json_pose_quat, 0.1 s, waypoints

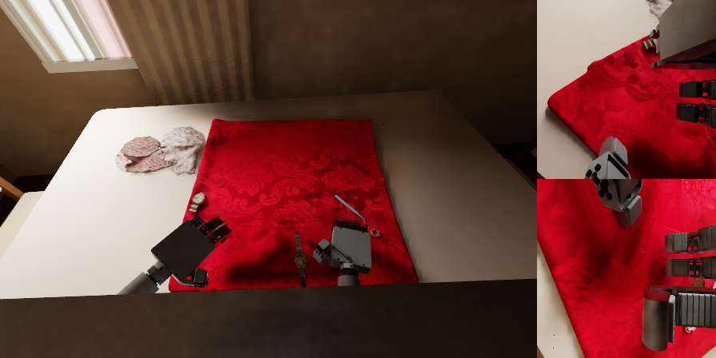R 326 -194 21, 12 15 -98, -67 75 3, 45, tips -59 -65 138, -69 -116 136, -48 -139 137, -6 -90 64. L 295 173 93, 3 7 -100, 97 -24 1, 84, tips -58 67 139, -76 160 130, -55 188 129, -11 105 32. Base. Camera 55 3 718, 62 -1 -78, -3 -100 -2
{"right": {"position": [0.326, -0.194, 0.021], "rotation": [0.082, -0.353, 0.931, 0.047], "gripper": 0.045, "thumb": [-0.059, -0.065, 0.138], "index": [-0.069, -0.116, 0.136], "middle": [-0.048, -0.139, 0.137], "ring": [-0.006, -0.090, 0.064]}, "left": {"position": [0.295, 0.173, 0.093], "rotation": [0.018, -0.788, -0.615, -0.031], "gripper": 0.084, "thumb": [-0.058, 0.067, 0.139], "index": [-0.076, 0.160, 0.130], "middle": [-0.055, 0.188, 0.129], "ring": [-0.011, 0.105, 0.032]}, "base": [0.000, 0.000, 0.000]}

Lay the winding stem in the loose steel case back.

{"right": {"position": [0.309, -0.191, 0.019], "rotation": [0.081, -0.351, 0.932, 0.047], "gripper": 0.046, "thumb": [-0.059, -0.065, 0.137], "index": [-0.069, -0.115, 0.136], "middle": [-0.047, -0.136, 0.136]}, "left": {"position": [0.296, 0.173, 0.093], "rotation": [0.015, -0.789, -0.613, -0.030], "gripper": 0.086, "index": [-0.075, 0.158, 0.130], "middle": [-0.055, 0.187, 0.129]}}
